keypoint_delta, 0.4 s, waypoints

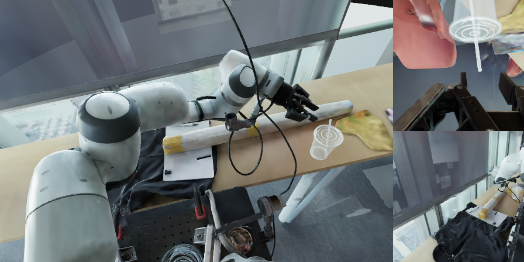R 311 613 503, 82 49 -31, 35 0 94, 45. Camera 829, -10 79 60, 99 12 0

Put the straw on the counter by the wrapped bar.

R556536490489498483496509490
